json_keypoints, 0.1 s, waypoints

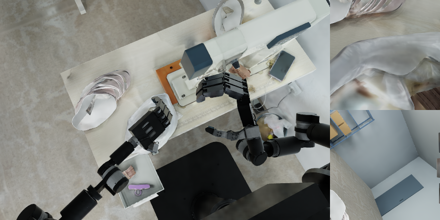R 294 -39 447, 26 92 -31, -96 20 -21, 80, tips -112 -54 138, -135 -143 137, -110 -163 136, -85 -182 129. L 434 120 61, 44 28 -85, 77 -60 21, 114, tips -110 44 143, -159 172 128, -134 194 129, -106 211 122. Camera 164 165 1211, 26 -12 -96, -43 -90 0
{"right": {"points": [263.0, -149.1, 483.4, 341.9, -49.1, 457.4, 246.2, -29.1, 436.1], "thumb": [-112.0, -54.1, 138.0], "index": [-135.0, -143.4, 136.7], "middle": [-109.9, -163.4, 136.3], "ring": [-84.8, -181.8, 128.7]}, "left": {"points": [380.9, 86.2, 163.3, 485.9, 79.7, 74.8, 382.1, 159.9, 47.3], "thumb": [-109.8, 43.5, 143.4], "index": [-159.5, 172.4, 128.4], "middle": [-133.7, 193.7, 128.5], "ring": [-106.3, 211.5, 121.8]}}

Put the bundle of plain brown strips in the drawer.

{"right": {"points": [266.3, -148.3, 481.8, 344.7, -48.3, 454.9, 249.5, -28.4, 434.8], "thumb": [-112.3, -54.9, 137.5], "index": [-135.6, -144.1, 136.5], "middle": [-110.1, -163.6, 136.3], "ring": [-85.1, -182.3, 128.6]}, "left": {"points": [382.0, 86.1, 162.9, 486.7, 79.2, 74.2, 383.3, 159.4, 46.7], "thumb": [-109.8, 43.9, 143.2], "index": [-158.9, 171.8, 128.7], "middle": [-133.3, 193.2, 128.7], "ring": [-106.1, 211.3, 121.8]}}
